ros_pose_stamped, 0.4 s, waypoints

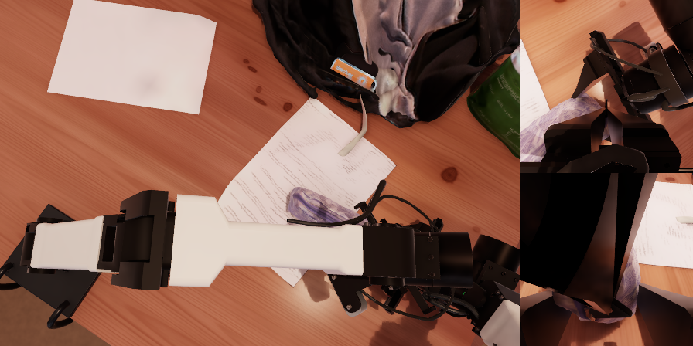R 285 -142 30, 4 82 -56, 100 -5 0, 54. L 279 -168 91, 23 -27 -93, -53 -84 11, 3. Camera 144 7 752, 20 11 -97, 52 -85 1
right_pose: {position: {x: 0.2846, y: -0.1421, z: 0.0297}, orientation: {x: -0.642, y: -0.608, z: -0.339, w: 0.321}}
right_gripper: {position: 0.0540}
left_pose: {position: {x: 0.2794, y: -0.1675, z: 0.0907}, orientation: {x: 0.948, y: -0.263, z: 0.152, w: 0.101}}
left_gripper: {position: 0.0025}

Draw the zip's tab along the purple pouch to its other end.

right_pose: {position: {x: 0.2847, y: -0.1422, z: 0.0297}, orientation: {x: -0.642, y: -0.608, z: -0.339, w: 0.322}}
right_gripper: {position: 0.0135}
left_pose: {position: {x: 0.2818, y: -0.1640, z: 0.0778}, orientation: {x: 0.949, y: -0.262, z: 0.153, w: 0.082}}
left_gripper: {position: 0.0000}
